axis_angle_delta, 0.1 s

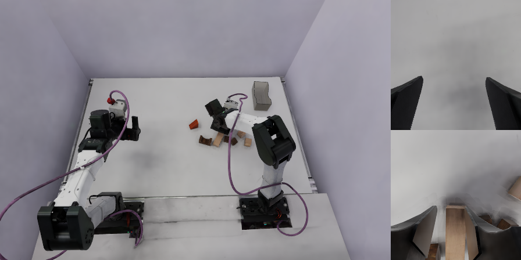R 381 -159 33, 52 -25 -82, -44 -90 -1, 39. L 310 263 168, 78 -25 -57, -25 -96 8, 91. Camera -166 18 952, 51 -4 -86, -4 -100 3

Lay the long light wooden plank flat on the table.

right position: -0.5 -0.6 -1.0; rotation: -0.26 0.96 -0.04 1.6; gripper: 3.9
left position: 0.0 0.0 0.0
